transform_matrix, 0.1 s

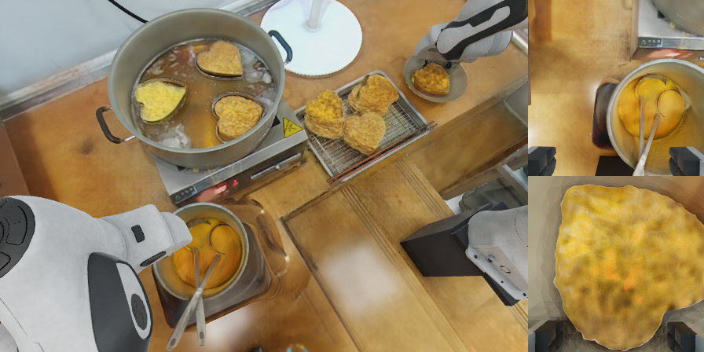R 529 -685 57, 0 0 -100, 59 81 0, 75. L 329 370 429, -1 2 -100, 0 -100 -2, 78. Camera 212 206 928, 28 -16 -95, -50 -87 0
right matrix: -0.810 0.586 -0.005 0.529 0.586 0.810 0.002 -0.685 0.005 -0.001 -1.000 0.057; gripper: 0.075
left matrix: 1.000 0.001 -0.014 0.329 0.001 -1.000 0.020 0.370 -0.014 -0.020 -1.000 0.429; gripper: 0.078

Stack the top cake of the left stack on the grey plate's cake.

right matrix: -0.809 0.588 -0.002 0.532 0.588 0.809 0.001 -0.687 0.002 0.000 -1.000 0.060; gripper: 0.078
